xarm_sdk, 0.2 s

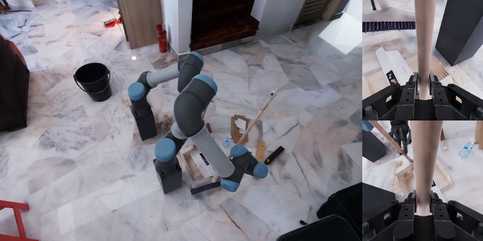R 339 -401 348, -7 63 -77, 87 -34 -36, 18. L 283 -104 194, -44 -66 -61, -87 49 8, 17. Camera -139 -738 1451, 26 54 -80, 90 -44 0
right.set_servo_cartesian([339.4, -400.7, 347.6, -155.0, -31.7, 54.9])
right.set_gripper_position(181)
left.set_servo_cartesian([283.1, -104.3, 194.3, 172.3, -52.0, -113.7])
left.set_gripper_position(168)

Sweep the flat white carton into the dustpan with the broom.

right.set_servo_cartesian([309.5, -435.4, 394.8, -155.0, -25.0, 41.7])
right.set_gripper_position(0)
left.set_servo_cartesian([283.0, -104.3, 194.1, 172.3, -52.0, -113.7])
left.set_gripper_position(0)
